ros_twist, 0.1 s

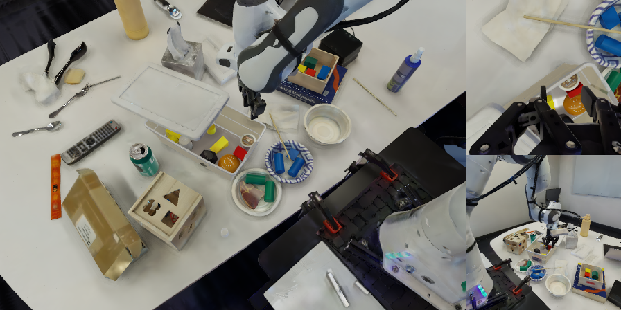R 523 28 153, -9 3 -100, -95 29 10, 48. Camera 151 400 896, 35 -28 -89, -63 -78 0

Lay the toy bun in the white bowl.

twist: {linear: {x: -0.020, y: 0.118, z: -0.024}, angular: {x: 0.00, y: 0.02, z: -0.20}}
gripper: {position: 0.048}
